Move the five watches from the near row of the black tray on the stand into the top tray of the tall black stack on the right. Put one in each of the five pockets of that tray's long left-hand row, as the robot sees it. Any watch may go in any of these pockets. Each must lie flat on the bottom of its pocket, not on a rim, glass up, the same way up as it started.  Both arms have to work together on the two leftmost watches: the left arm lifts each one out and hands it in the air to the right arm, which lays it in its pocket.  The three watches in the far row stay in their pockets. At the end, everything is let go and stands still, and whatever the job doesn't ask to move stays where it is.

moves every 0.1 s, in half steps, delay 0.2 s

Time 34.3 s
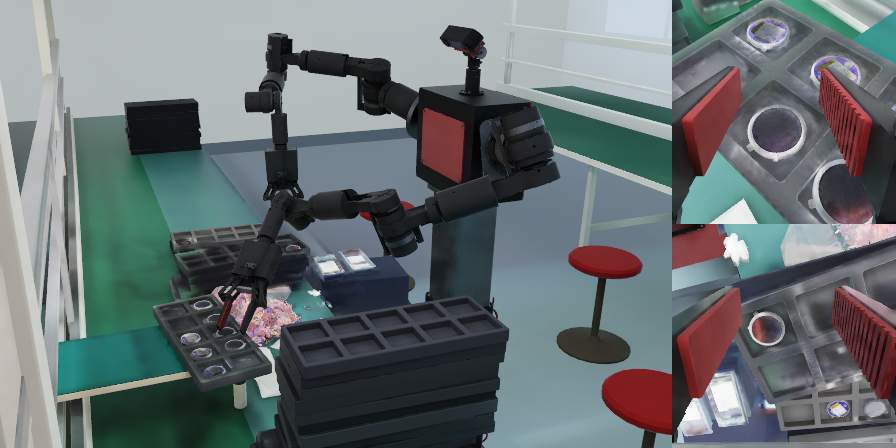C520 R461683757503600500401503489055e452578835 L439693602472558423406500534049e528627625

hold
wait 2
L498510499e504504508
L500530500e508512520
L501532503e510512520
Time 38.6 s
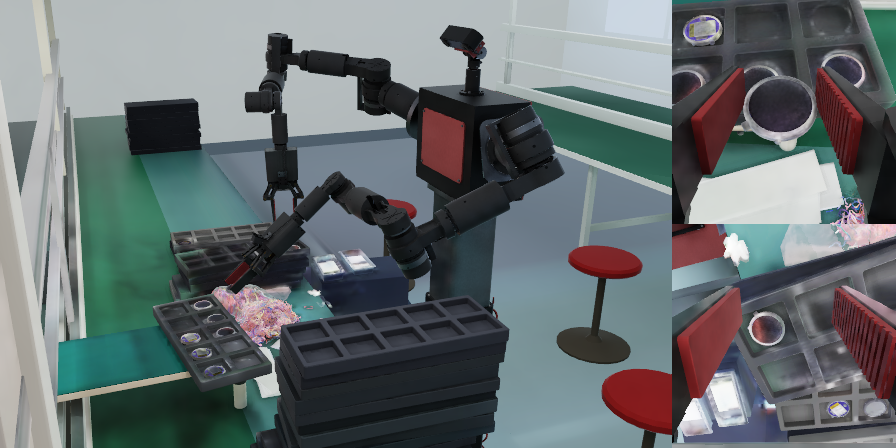C520 R461683757503600500401503489055e452578835 L433686651428565475468502595044e533632602

L537490666506570506500e528528476
L546478650506562513500e526526480
L551470631505554515500e523524483
L551466607506544513500e520518486
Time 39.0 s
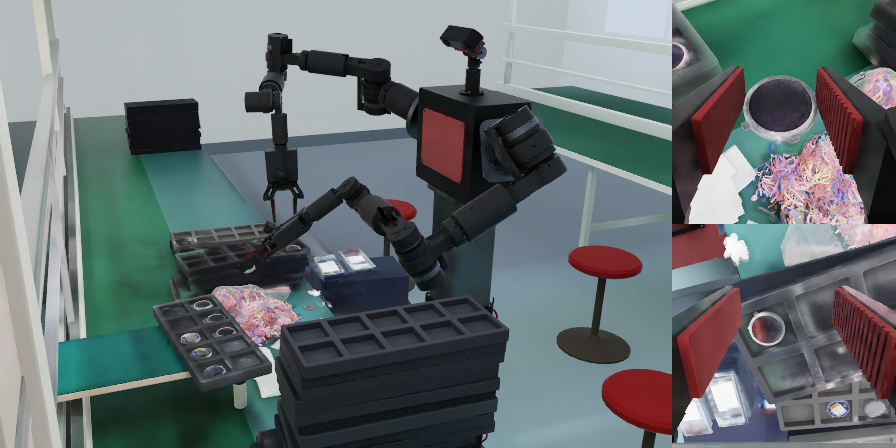C520 R461683757503600500401503489055e452578835 L437686687423562517521499598044e538638597

L541470576505532510500e514514490
L525482543502518507500e508508494
L509494516501506503500e503504497
hold
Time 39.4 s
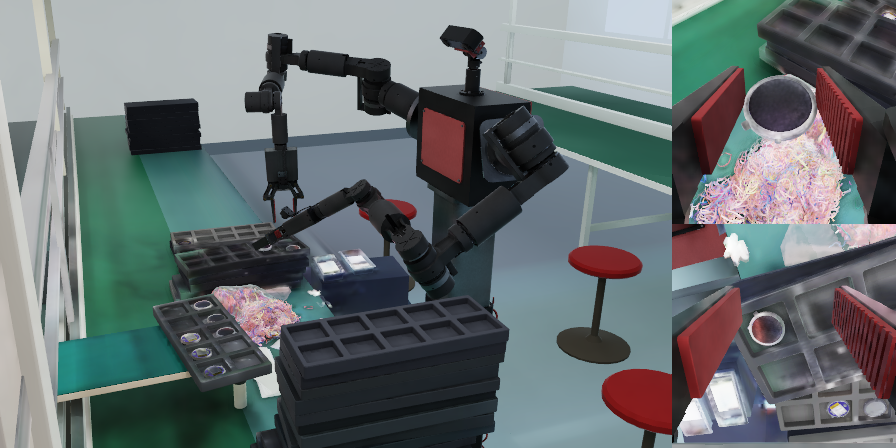C520 R461683757503600500401503489055e452578835 L447680707427554541549500587044e542641595

hold
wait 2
R488496485499504502500e497504490
R458486445497512509500e489518460
R429474396495522515500e484536420
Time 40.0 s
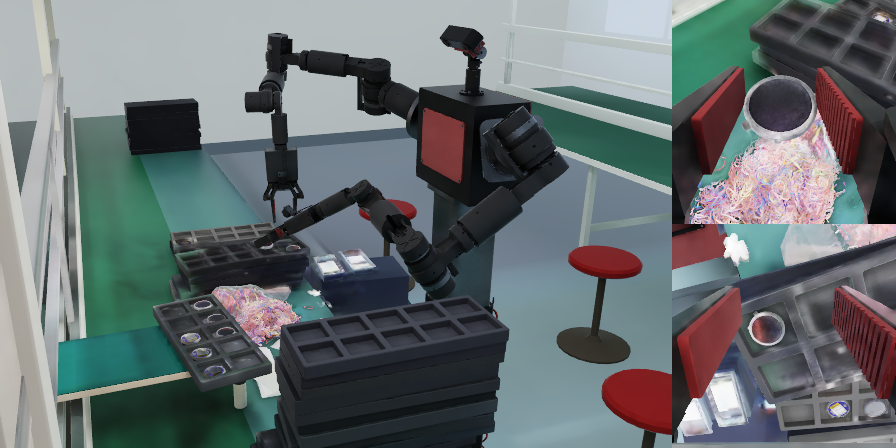C520 R460683757503600501401503490055e452579834 L447680708427554542550500587044e542642595

R419464359493532514500e485552386
R435458343492540510500e493562364
R462462349492548504500e509566357
R494476373496550494500e521564363
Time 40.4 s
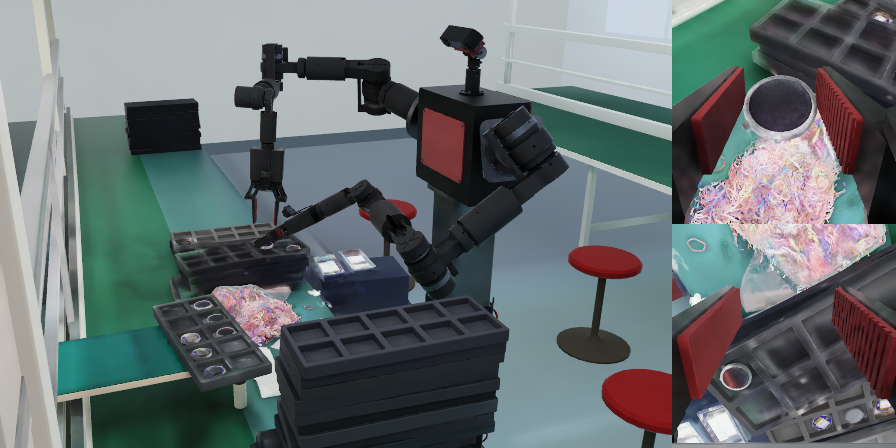C520 R445677735492600498401493511055e450586817 L447680708427554542550500587044e542642595

R522490402500544487500e531558377
R536500434503536484500e532544403
R532504463504522489500e523526442
R515504486502508494500e511510476
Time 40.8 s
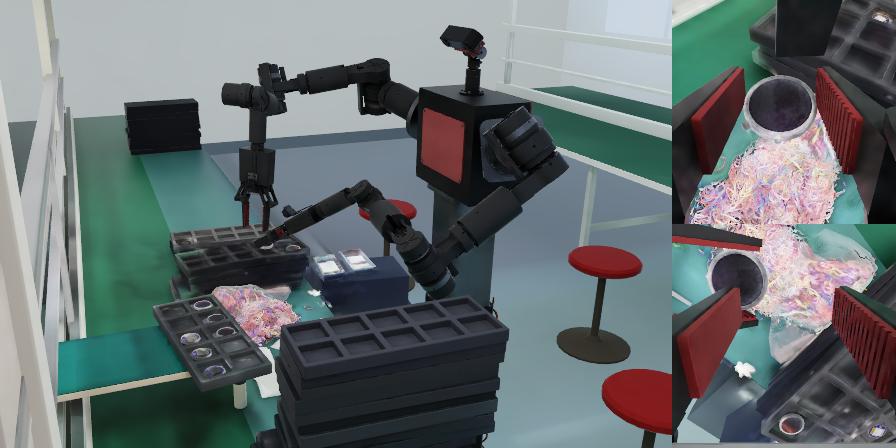C520 R444672712496600498410497544055e453598792 L447680708427554542550500587044e542642595

R504502495
hold
hold
hold
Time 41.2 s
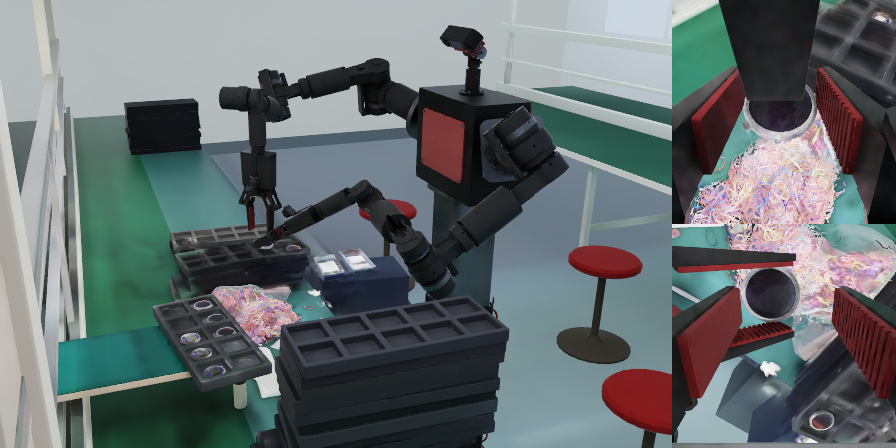C520 R447673708500600500414500551055e456601785 L447680708427554542550500587044e542642595

hold
R505514498e502508501
R517542493e504524501
R521550495e504528501
R513528498e502516501
R504508499
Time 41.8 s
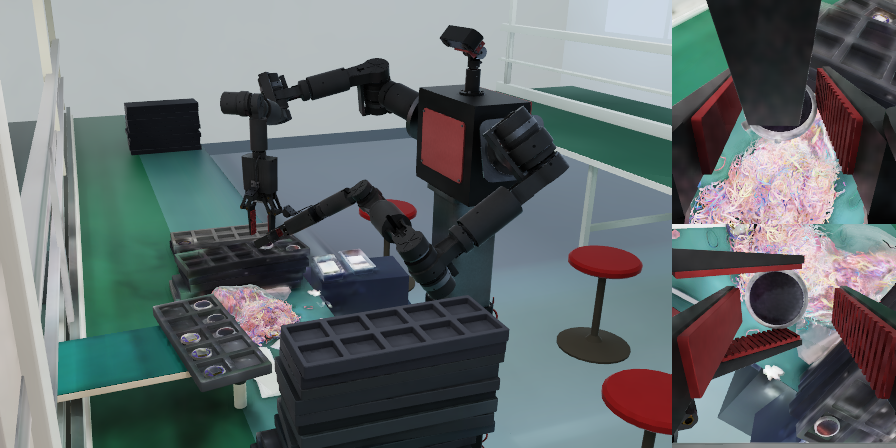C520 R449677708500600500414500551055e456603785 L447680708427554542550500587044e542642595

hold
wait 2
R501506498e500502500
R501518496e503508499
R501520496e503510499
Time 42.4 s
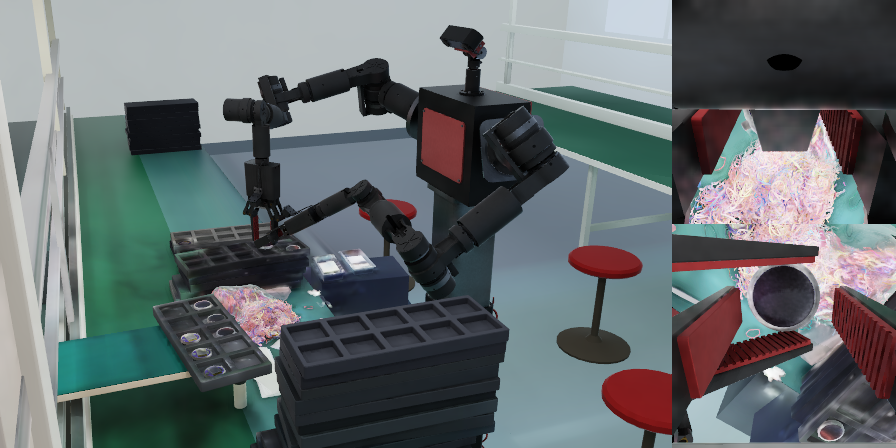C520 R450680708500600500414500551055e457605785 L447680708427554542550500587044e542642595

R503512499e503506499
hold
hold
hold
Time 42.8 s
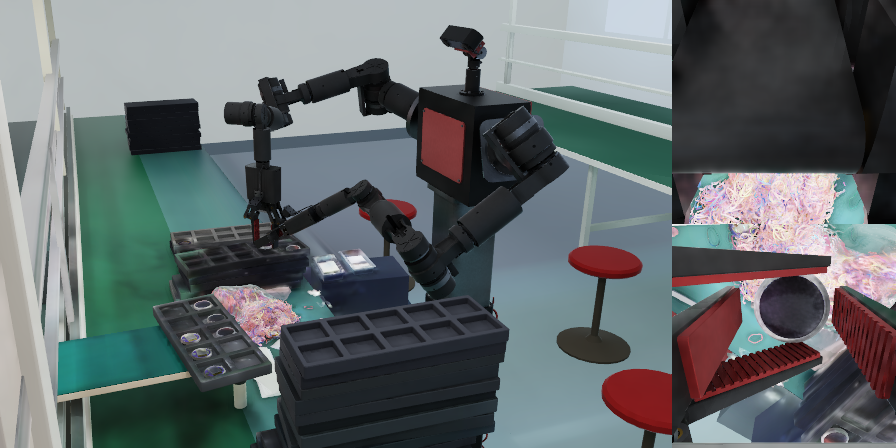C520 R450682707500600500414500550055e457606785 L447680708427554542550500587044e542642595

hold
R500500500500500500483
R500500500500500500483
R500500500500500500489
R500500500500500500495
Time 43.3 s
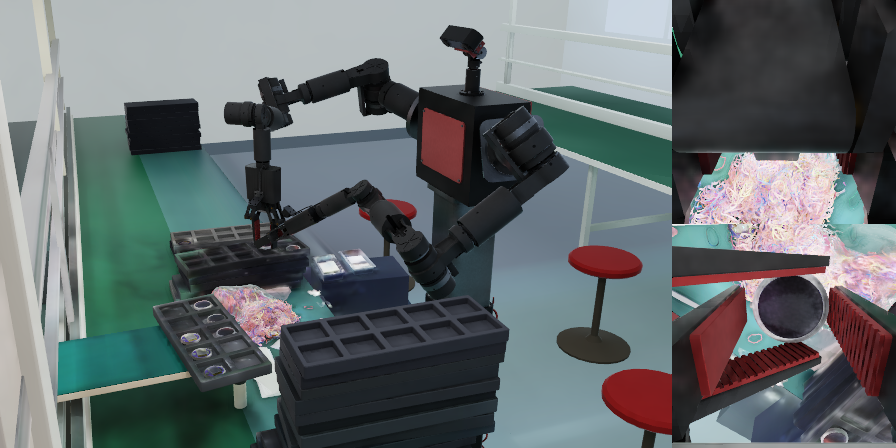C520 R450682707499600500414500551047e457606785 L447680708427554542550500587044e542642595

R500500500500500500495
R500500500500500500495
R500500500500500500505
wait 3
L500500500500500500519
L500500500500500500519
L500500500500500500514
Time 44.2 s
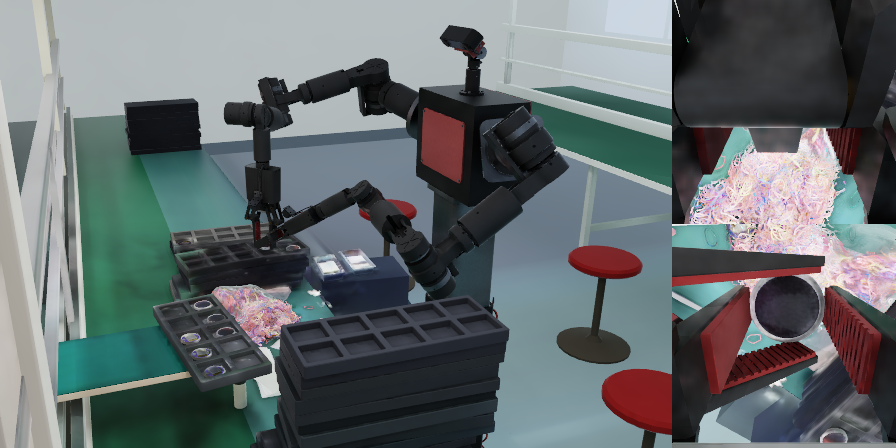C520 R450682707499600500414500551044e457606785 L447680708427554542550500587046e542642594

hold
hold
hold
hold
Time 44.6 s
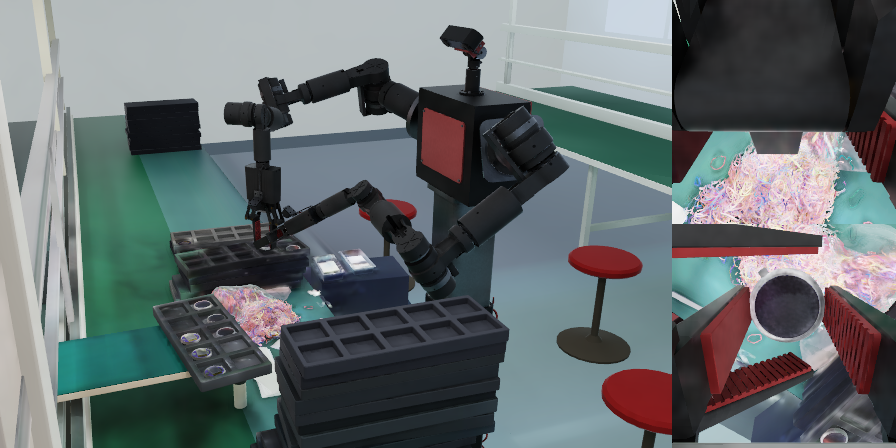C520 R450682707500600500414500551044e457606785 L447680708427554542550500587061e542642594

L521486488
L540470476
L545468474
L544470473
L533476478
L526482482
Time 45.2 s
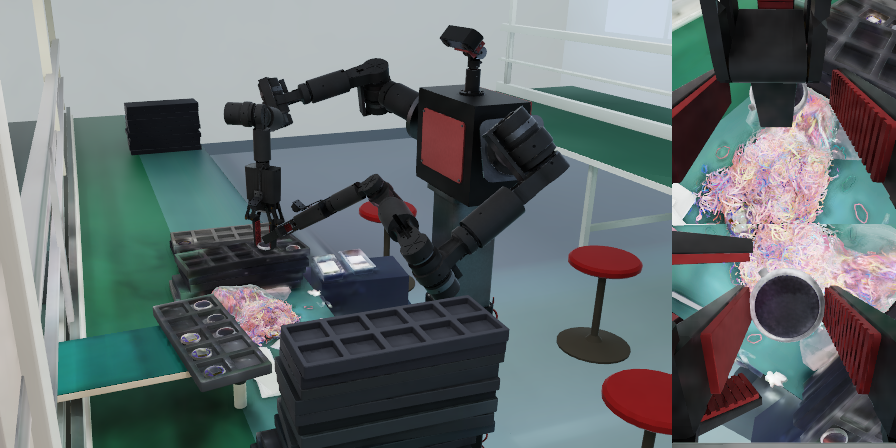C520 R450682707500600500414500551044e457606785 L455674704427554543550500586061e544641590

L514492490
L503498497
hold
hold
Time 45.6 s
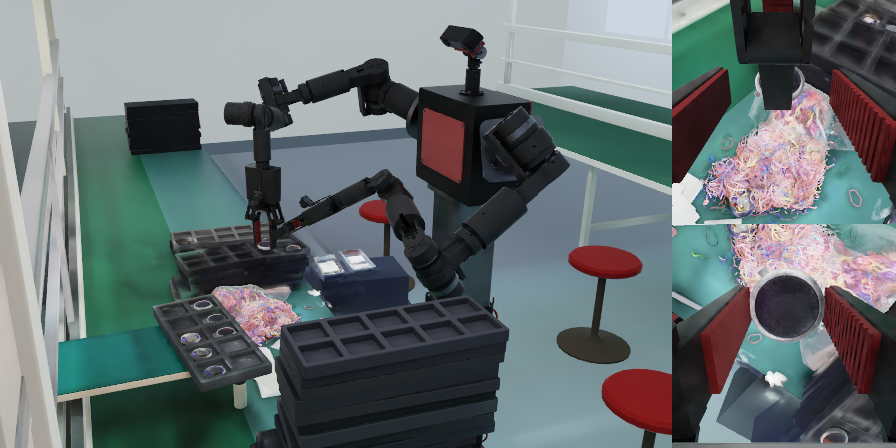C520 R450682707500600500414500551044e457606785 L459671702427553543550500586061e545641586

R499502504500498500500e498500506
R490508516499490502500e493502521
R480516531497480501500e486504540
R472524548497474501500e482506557
R468530565499468502500e478504573
R470534578499462502500e481500584
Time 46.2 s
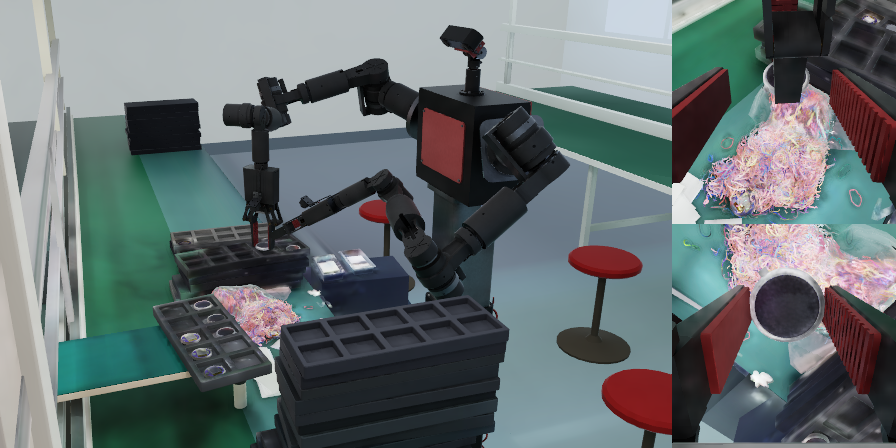C520 R447685711499600498409500541044e455607791 L459671702427553543550500586061e545641586

R474538591500458500500e483498596
R482540604502454501500e487494602
R491540609503454499500e491488603
R501538611503456497500e498482601
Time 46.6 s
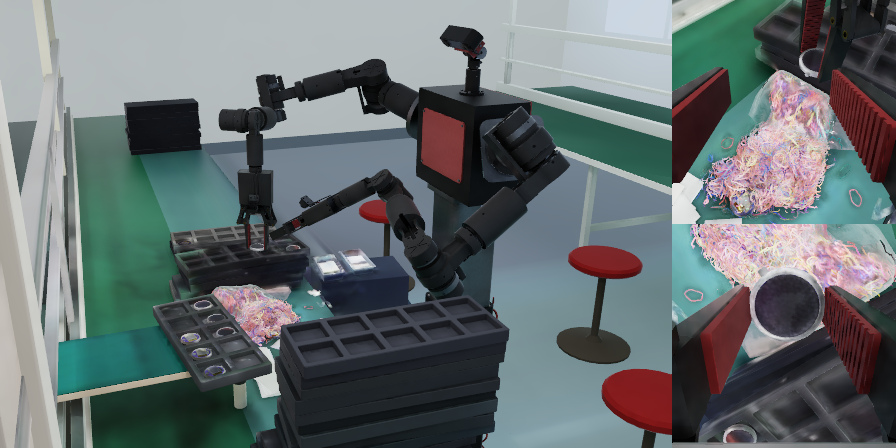C520 R442692727499600497400499510044e451607808 L459671702427553543550500586061e545641586

R509534612503456497500e503478594
R518528606505460498500e507476587
R521524597506466496500e508476573
R521518578504470495500e511478559
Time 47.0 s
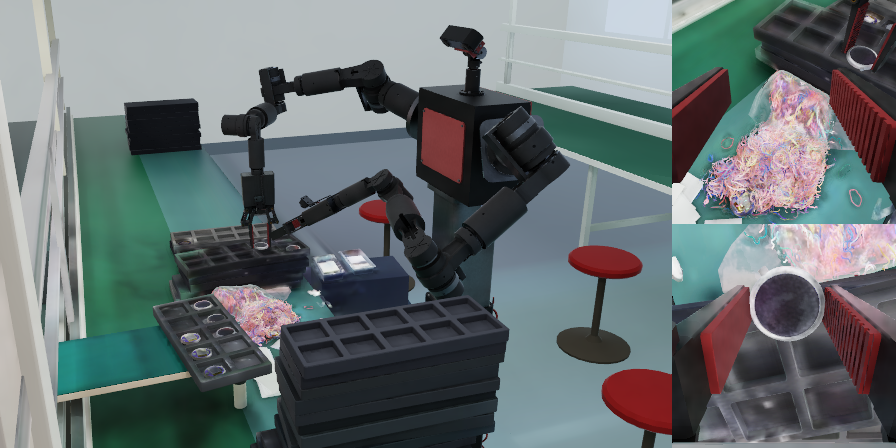C520 R443699749501600499403501474044e451603828 L459671702427554543550500586061e545641586

R517512559501480496500e509482546
R513508536501490498500e505488527
R505504517e501496509
hold
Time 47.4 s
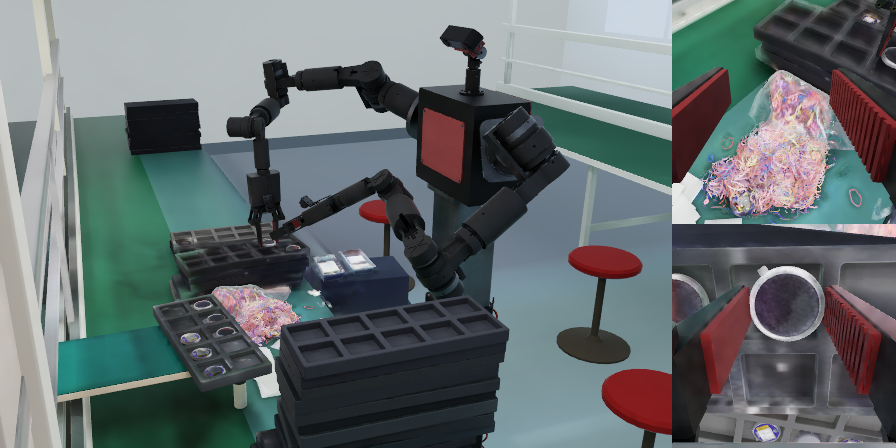C520 R447703763503600502410504456044e453599839 L459671702427554543550500586061e545641586

hold
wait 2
R503510499e499506496
R504530501e501516496
R506536502e501518496
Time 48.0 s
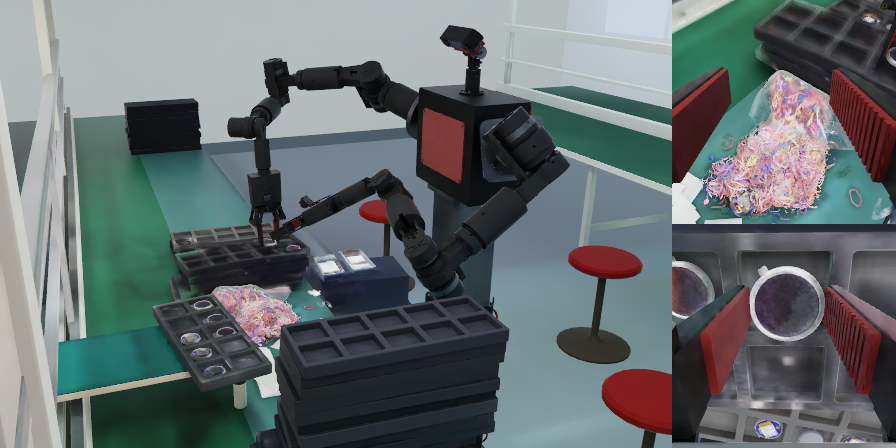C520 R447703765504600502411504455044e453599841 L459671702427554543550500586061e545641586

R504520501e501510496
R501504503
hold
hold
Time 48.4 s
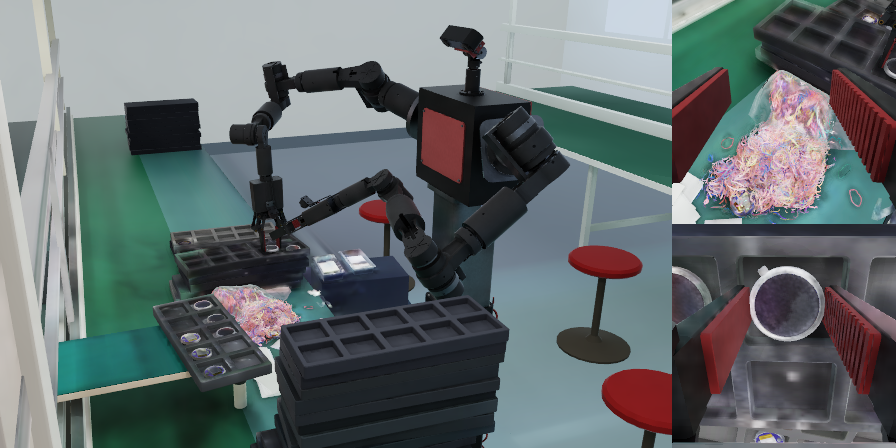C520 R449708765504600503411505455044e453601840 L459671702427554543550500586061e545641586

hold
R499500497e499502496
R495498496e498502495
R494496498e499500496
R496498499e499500497
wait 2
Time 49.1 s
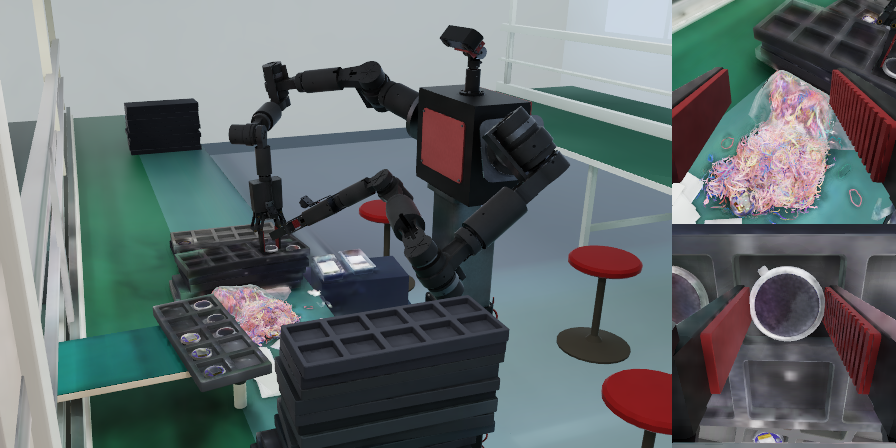C520 R448708765504600502411505455044e453602840 L459671702427554543550500586061e545641586

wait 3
R500504500
R500506500
R502504501
R500504500
R499506502
R499504502
R500504500
R500506500
R502506501
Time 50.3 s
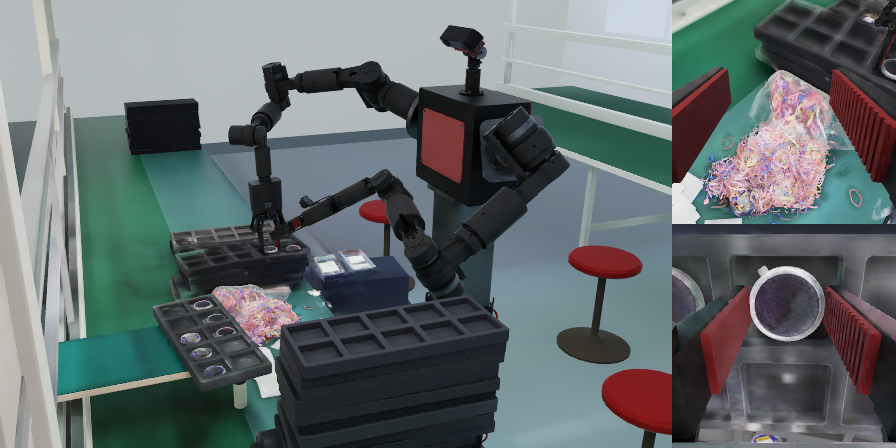C520 R448709764504600502411504455044e453602840 L459671702427554543550500586061e545641586

R501504503
R499504502
R500506500
R502506501
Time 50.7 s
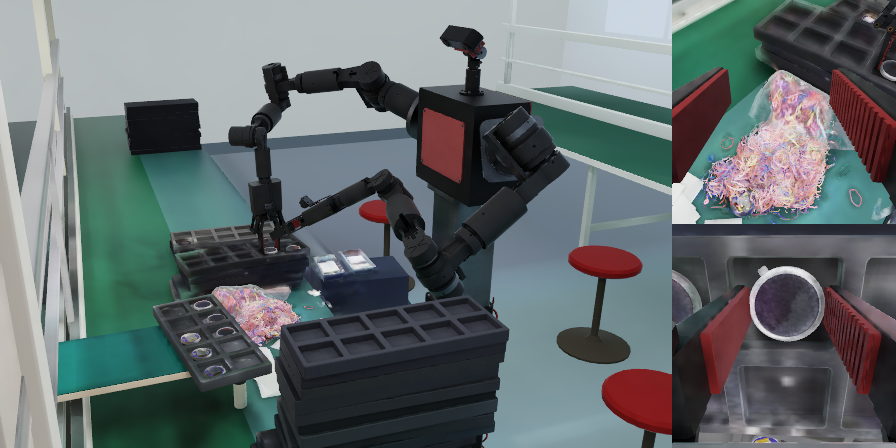C520 R448710764504600502411504455044e453602840 L459671702427554543550500586061e545641586

R502504501
R500504500
R499506502
R501506503
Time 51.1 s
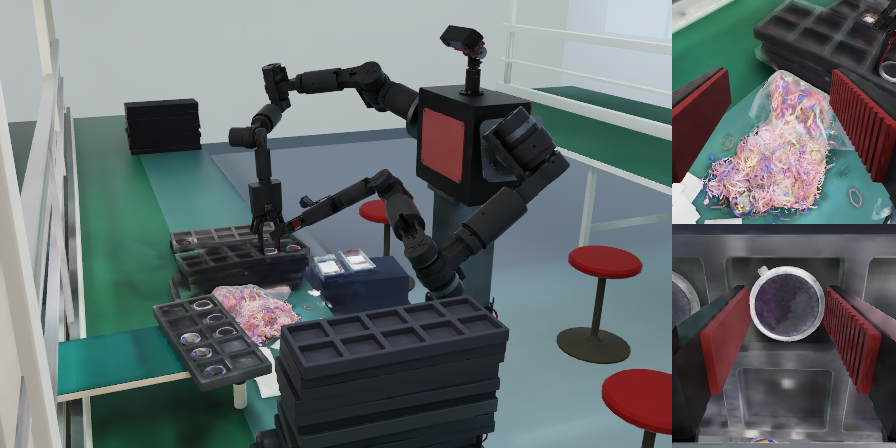C520 R448711764504600502411504455044e453603840 L459671702427554543550500586061e545641586

R500504500
R500504500
R500504500
R502504501
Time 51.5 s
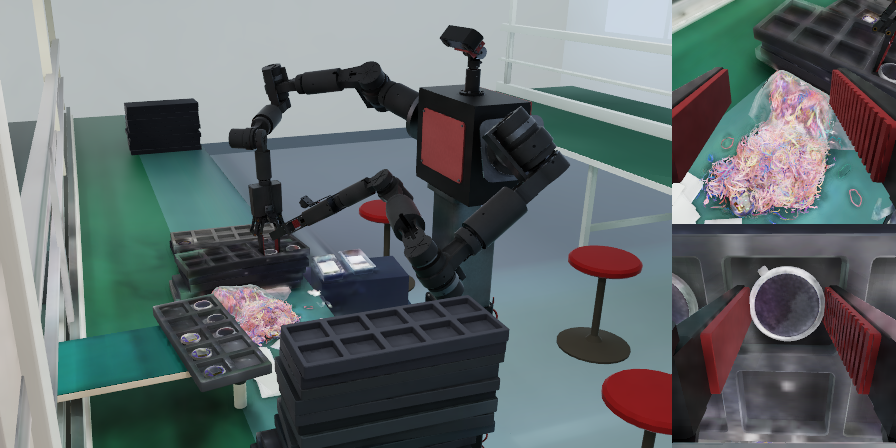C520 R448712764504600502411504455044e453603840 L459671702427554543550500586061e545641586

R501502503
hold
hold
hold
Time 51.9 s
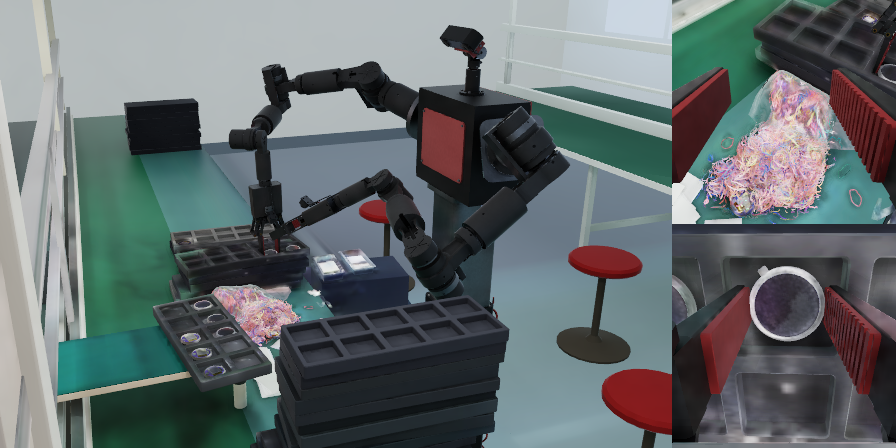C520 R448712764504600502411504455044e453604840 L459671702427554543550500586061e545641586

R500500500500500500514
hold
R500500500500500500496
hold
hold
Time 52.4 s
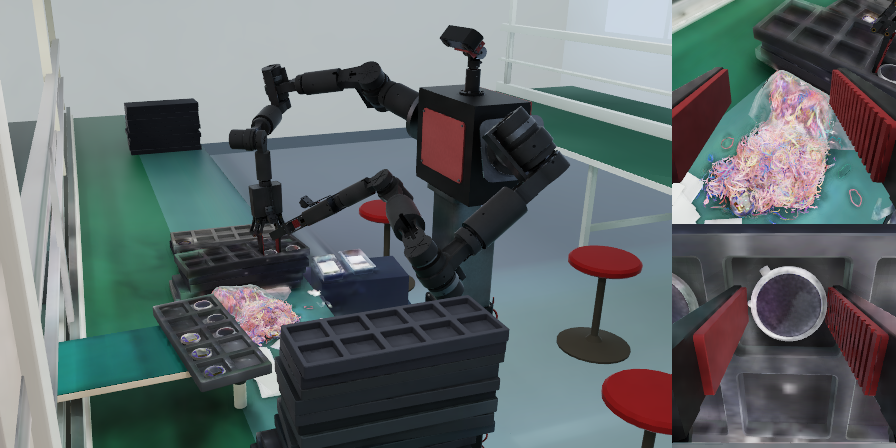C520 R448712764504600502411504455047e453604840 L459671702427554543550500586061e545641586

hold
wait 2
R500500500501500498504
hold
hold
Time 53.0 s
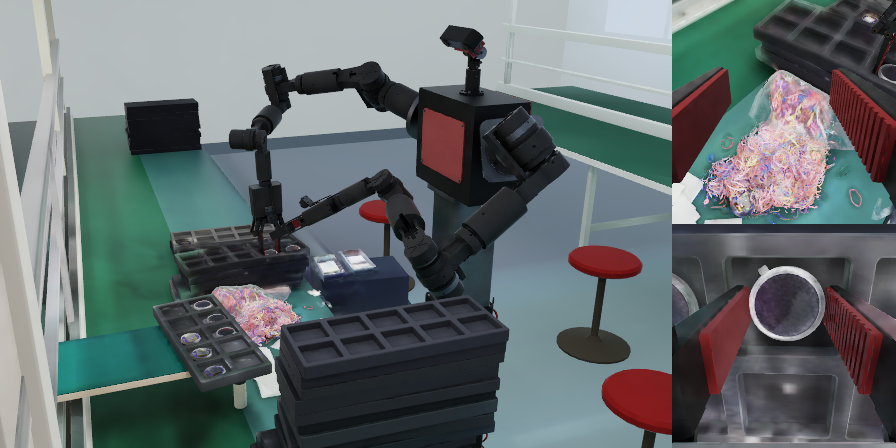C520 R448712764504600502411504455045e453604840 L459671702427554543550500586061e545641586

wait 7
R500496500
R500490500
R498488499
R498488499
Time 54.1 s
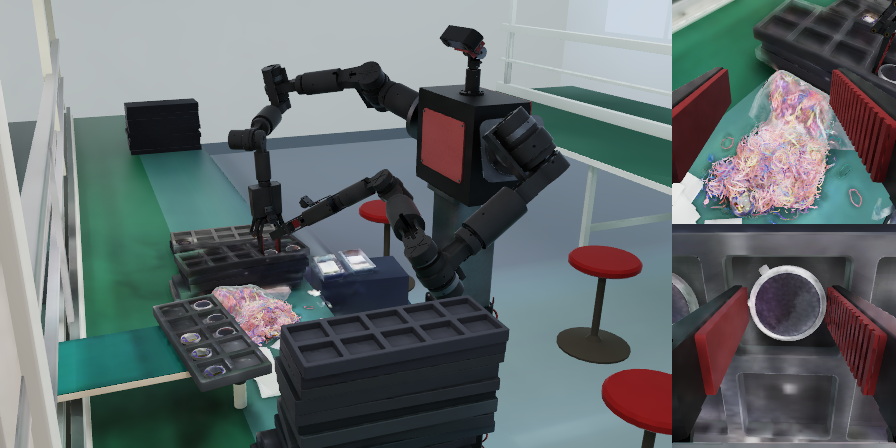C520 R448712765504600502411505455047e453604840 L459671702427554543550500586061e545641586

R498486499
R500486500
R501488498
R499488497
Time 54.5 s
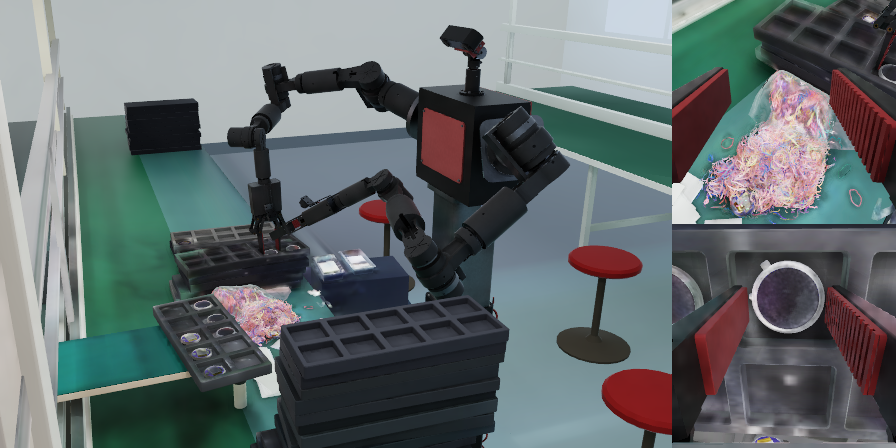C520 R448710765505600503411506455047e453602840 L459671702427554543550500586061e545641586

R498492499
hold
hold
hold
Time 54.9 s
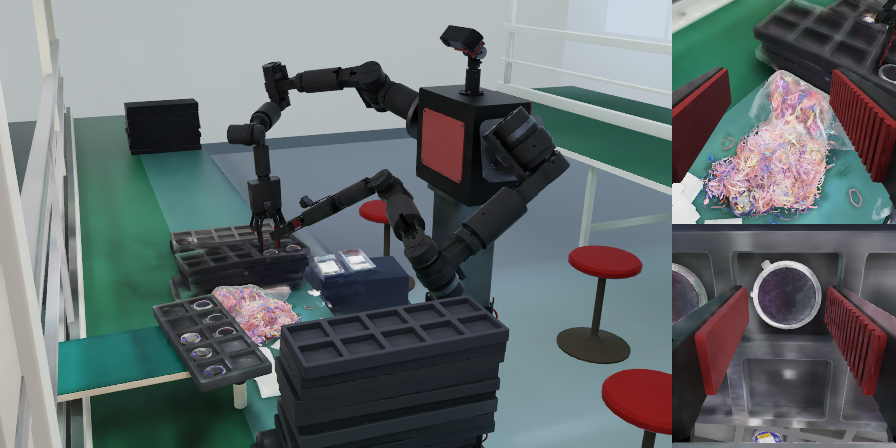C520 R448708765505600503411505455047e453602840 L459671702427554543550500586061e545641586

hold
R500480500500500500515
R501460498500500500515
R497452480489508502510
R494452462478518501500
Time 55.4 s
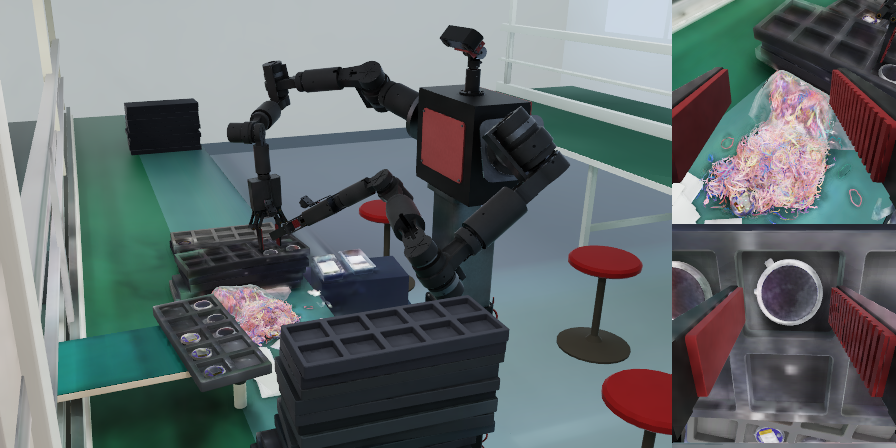C520 R448706765505600503411506455056e453600841 L459671702427554543550500586061e545641586

R495466477487512500489
R497480497497502501489
R500490500500500500493
hold
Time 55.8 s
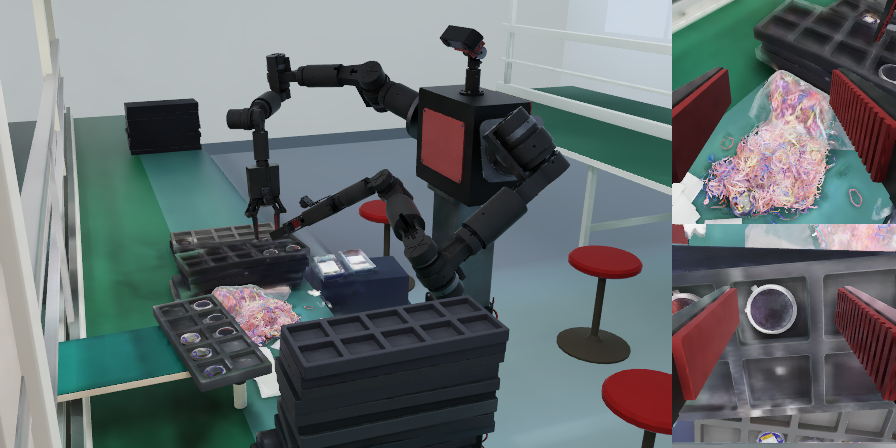C520 R447697760504600493408501462053e454595845 L459671702427554543550500586061e545641586

hold
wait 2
L496496494e502502501
L485484476497494501500e504506501
L471470449496486501500e504510506
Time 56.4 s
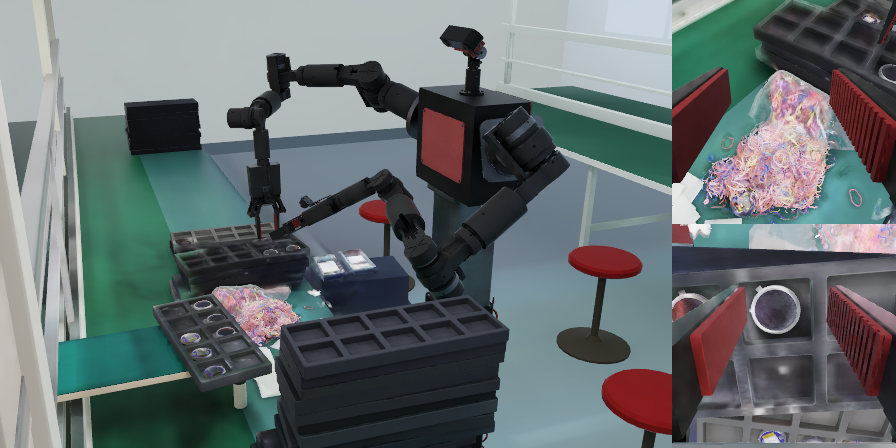C520 R447696760504600493408501461049e454595845 L459670701427553543551500586061e545641587

L461460425494482500500e508516507
L460458399494478498500e513520507
L466464375492474493500e516526508
L477474356489474488500e519528513
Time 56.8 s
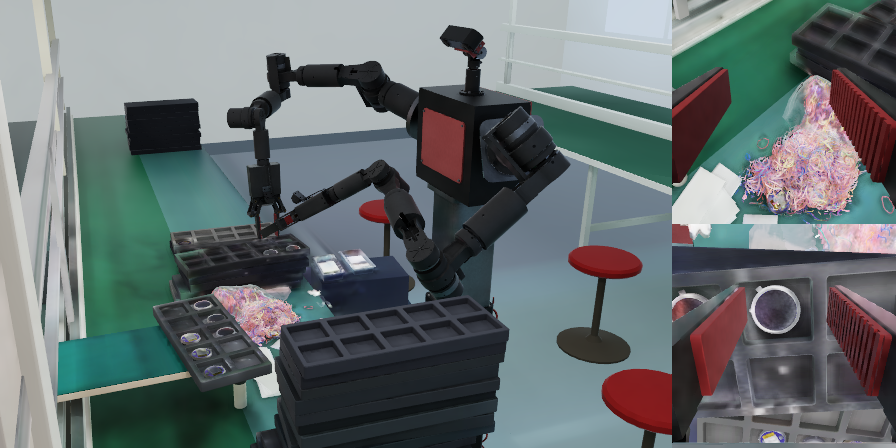C520 R447696760504600493408501461049e454595845 L452664688423555532541505591061e547644588

L494490345491474482500e521532514
L516510340492474476500e524534517
L541530343494478470500e525534519
L562544354498482465500e527534518
